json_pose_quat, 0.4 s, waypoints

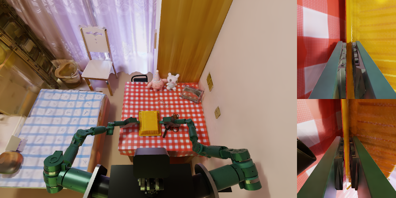R 529 -118 31, 27 71 -64, 1 67 74, 7. L 533 104 33, 33 -69 -65, 1 -68 73, 7. Camera -95 8 1383, 55 -1 -83, -2 -100 0
{"right": {"position": [0.529, -0.118, 0.031], "rotation": [0.123, 0.062, 0.905, 0.403], "gripper": 0.007}, "left": {"position": [0.533, 0.104, 0.033], "rotation": [0.392, 0.905, 0.070, 0.153], "gripper": 0.007}}

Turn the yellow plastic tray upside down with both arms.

{"right": {"position": [0.531, -0.117, 0.026], "rotation": [0.124, 0.059, 0.918, 0.373], "gripper": 0.001}, "left": {"position": [0.537, 0.103, 0.028], "rotation": [0.363, 0.916, 0.061, 0.159], "gripper": 0.003}}
